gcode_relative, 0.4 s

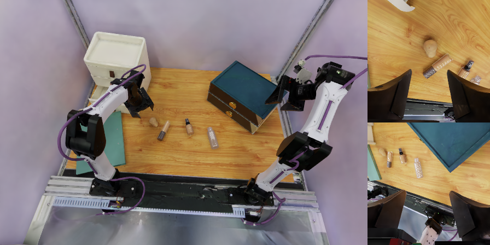R 313 -359 302, 45 45 -77, 6 -88 -48, 85. L 350 205 128, 33 -5 -94, 53 -81 23, 64. Camera -182 6 949, 51 1 -86, 5 -100 3

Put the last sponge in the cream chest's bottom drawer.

T1 G91 G1 X0.0 Y0.0 Z0.0 A0.0 B0.0 C0.0 S85.1
T2 G91 G1 X13.6 Y-14.4 Z-18.4 A2.1 B3.2 C3.4 S64.3
